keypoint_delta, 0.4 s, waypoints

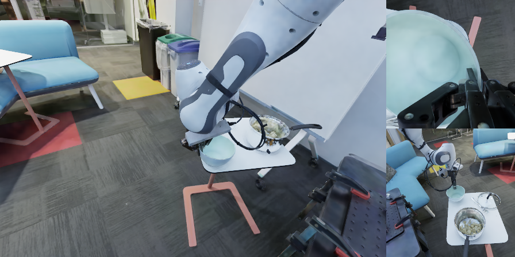R 76 501 524, 21 98 6, -91 22 -36, 4. Camera 561, 6 60 80, 99 -10 0

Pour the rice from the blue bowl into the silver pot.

R502499499496501498504499501
